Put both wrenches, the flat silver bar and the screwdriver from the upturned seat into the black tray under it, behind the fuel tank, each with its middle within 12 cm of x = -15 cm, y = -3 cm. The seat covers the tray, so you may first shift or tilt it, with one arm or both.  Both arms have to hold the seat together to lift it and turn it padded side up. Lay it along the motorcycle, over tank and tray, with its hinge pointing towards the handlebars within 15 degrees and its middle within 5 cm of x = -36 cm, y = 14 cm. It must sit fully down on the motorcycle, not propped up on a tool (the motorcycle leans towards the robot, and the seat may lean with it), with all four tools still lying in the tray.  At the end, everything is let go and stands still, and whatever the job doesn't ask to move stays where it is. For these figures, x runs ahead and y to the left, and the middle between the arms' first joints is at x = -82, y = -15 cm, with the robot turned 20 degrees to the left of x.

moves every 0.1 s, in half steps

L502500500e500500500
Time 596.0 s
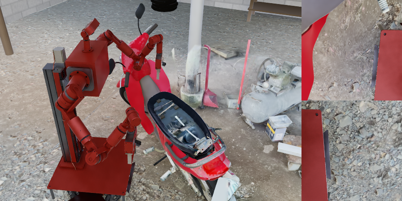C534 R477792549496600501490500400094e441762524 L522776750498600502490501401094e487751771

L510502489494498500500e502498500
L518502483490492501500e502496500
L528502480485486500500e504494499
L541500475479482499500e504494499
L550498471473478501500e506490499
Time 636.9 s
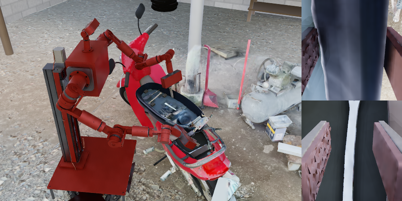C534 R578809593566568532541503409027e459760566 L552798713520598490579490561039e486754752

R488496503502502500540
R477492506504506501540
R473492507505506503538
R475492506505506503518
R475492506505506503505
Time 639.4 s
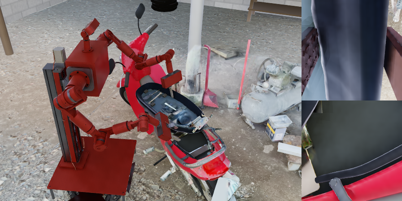C534 R548798604568567528510530405081e435776577 L552798713520598490579490561039e486754752

R483502523507508502500
R483502523507510502500
R484502525509510504500e487506499
R484500525509508502500e491506490
R491500513
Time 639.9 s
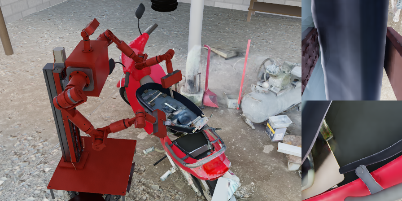C534 R543799611568567528502537407081e431777580 L552798713520598490579490561039e486754752

R491500513505506503500
R487500520507508504500
R486502526507508502500e492504500
R488502524507510502500e492506492
R485504522507508502500
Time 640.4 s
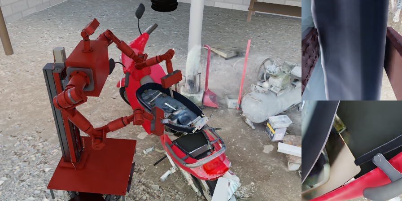C534 R540799616569568527493543410081e429778581 L552798713520598490579490561039e486754752

R487502522507508502500
R487502522507508502500
R488500524507508502500e497504495
R486502524507510504500e499504490
R486502524507508502500
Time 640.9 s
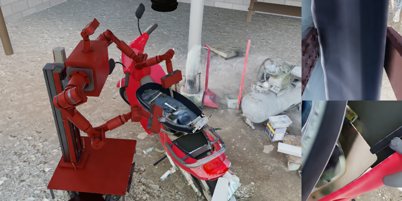C534 R536800622569567525484548414081e426778583 L552798713520598490579490561039e486754752

R486502524507508502500
R485502522507508504500
R487502522507508504500e500502492
R486502524509508502500e502504485
R487502522507508502500
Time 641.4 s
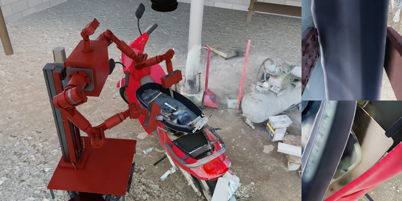C534 R533800628569568525476554419081e425779585 L552798713520598490579490561039e486754752

R486502524507510502500
R486502524507510502500
R486502524507508504500e506502490
R486500524507508504500e512504482
R487502520507508502500
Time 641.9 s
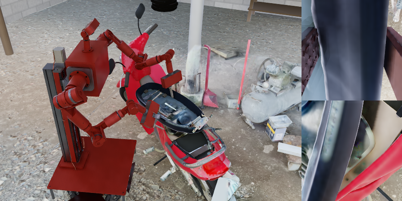C534 R529800635569568524467559426081e424779586 L552798713520598490579490561039e486754752

R487502522507510502500
R486502524507510502500
R486500526509508502500e506502492
R487502522507508502500e516502481
R489502521505506503500
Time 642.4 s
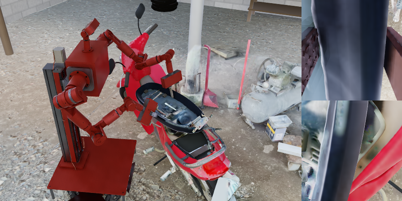C534 R525801641570568523460563433081e423778588 L552798713520598490579490561039e486754752

R489502523507508502500
R488502526509510502500
R486504526507508504500e510498498
R486504526507508504500e520500489
R488502524507508502500
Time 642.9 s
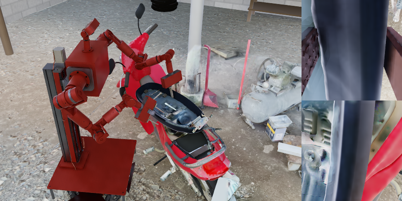C534 R522801648570568522453566442081e424778590 L552798713520598490579490561039e486754752

R493502514
R500506516502504501500
R505512519504504501500e526496489
R506514523504504501500e533496483
R509514518502504501500
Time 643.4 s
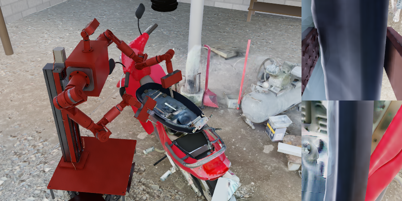C534 R522805652569569521449567446081e427777590 L552798713520598490579490561039e486754752

R509510518504504501500
R505510521504504501500
R504512517502504501500e524494496
R504508515502504500500e530494488
R505502511
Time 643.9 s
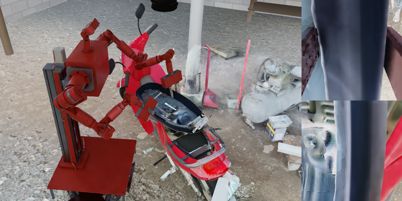C534 R524807657570569521447569450081e431775590 L552798713520598490579490561039e486754752

R505506505
R509508504
R509508504e525494485
R509508504e530494482
R509506504
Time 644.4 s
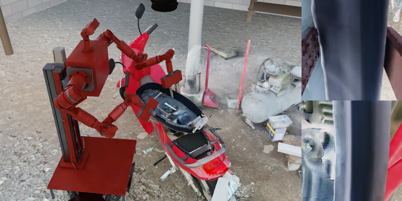C534 R526809658570569521447569450081e435774589 L552798713520598490579490561039e486754752

R508506500
R505506503
R505504503e520494489
R504504501e523494486
R504504501
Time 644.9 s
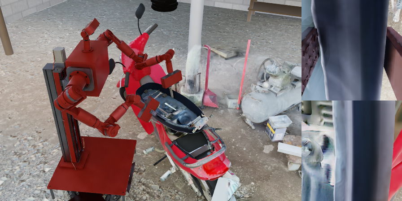C534 R527810659570569521447569450081e438773587 L552798713520598490579490561039e486754752

R504504501
R504504501
R504504501
R502504501502500501500e520494489
R502502501e521492486
